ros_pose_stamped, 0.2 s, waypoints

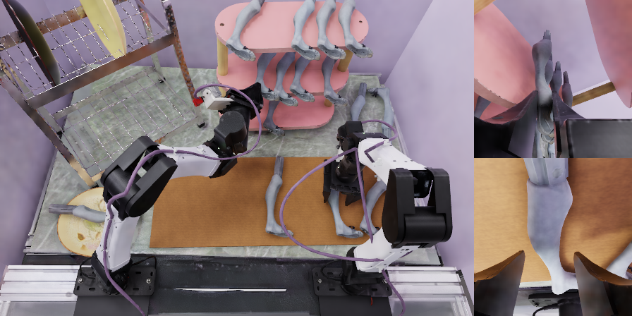R 226 -294 38, 3 -1 -100, -16 -99 0, 58. L 462 -47 242, 99 -9 14, -17 -44 88, 18. Camera -184 19 944, 52 -2 -86, 0 -100 3
right_pose: {position: {x: 0.2264, y: -0.2937, z: 0.0379}, orientation: {x: 0.997, y: -0.078, z: 0.017, w: 0.001}}
right_gripper: {position: 0.0578}
left_pose: {position: {x: 0.4616, y: -0.0471, z: 0.2416}, orientation: {x: 0.575, y: 0.315, z: 0.626, w: 0.423}}
left_gripper: {position: 0.0182}

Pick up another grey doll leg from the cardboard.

right_pose: {position: {x: 0.2283, y: -0.2927, z: 0.0220}, orientation: {x: 0.997, y: -0.079, z: 0.015, w: 0.001}}
right_gripper: {position: 0.0577}
left_pose: {position: {x: 0.4619, y: -0.0459, z: 0.2272}, orientation: {x: 0.574, y: 0.306, z: 0.629, w: 0.425}}
left_gripper: {position: 0.0000}
